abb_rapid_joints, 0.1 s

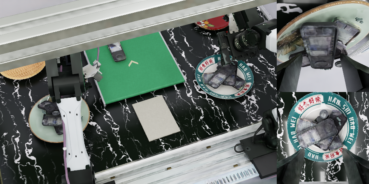R joints 7 66 49 -39 3 6, 268 -278 136, 56 0 -83, 0 -100 0, 64. L joints -11 134 109 -89 -5 63, 344 290 53, -38 15 -91, -90 -29 33, 68. Camera -522 323 1198, 57 -20 -80, -33 -94 0
T_ROB_R: MoveAbsJ [6.9,65.7,48.9,-39.4,3.0,5.7], vmax, fine, tool0;
T_ROB_R: g_MoveTo 63.6;
T_ROB_L: MoveAbsJ [-10.7,134.0,109.0,-88.6,-4.6,63.0], vmax, fine, tool0;
T_ROB_L: g_MoveTo 68.0;

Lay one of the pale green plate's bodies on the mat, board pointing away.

T_ROB_R: g_MoveTo 64.2;
T_ROB_L: MoveAbsJ [-11.0,133.6,107.8,-87.5,-5.4,61.9], vmax, fine, tool0;
T_ROB_L: g_MoveTo 68.3;
